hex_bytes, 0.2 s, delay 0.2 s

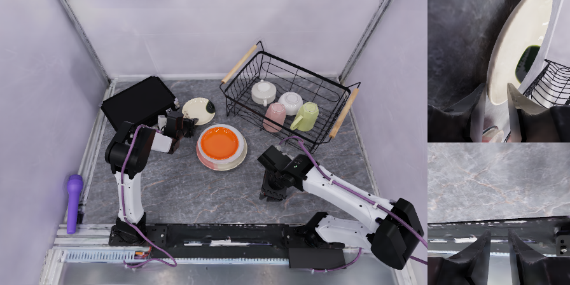R 150 869 273, -16 97 17, 95 20 -25, 21. L -112 947 632, 19 58 79, 13 -81 57, 22. Camera 969, -3 87 49, 100 3 0

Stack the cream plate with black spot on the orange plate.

800800800800800800BF37FE8067F8800800800FFF
